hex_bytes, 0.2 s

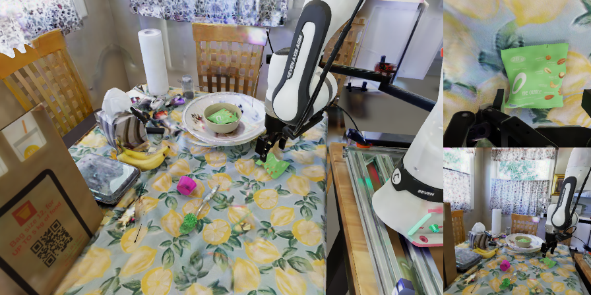R 165 609 666, 0 100 -1, -74 0 -67, 87. Camera 664, 0 66 75, 100 0 0

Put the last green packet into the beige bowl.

7FE7FE805800800800001
